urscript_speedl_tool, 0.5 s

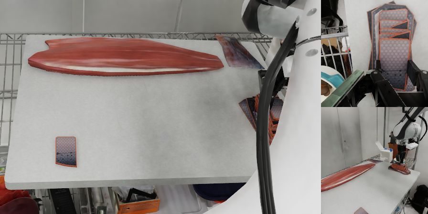R 368 644 811, 2 100 -3, -100 2 -10, 43. Camera 744, 8 64 76, 99 -13 0

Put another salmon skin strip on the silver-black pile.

speedl(in_tool([0.001, 0.000, 0.000, -0.01, -0.01, 0.00]), a=5)
rq_move(246)
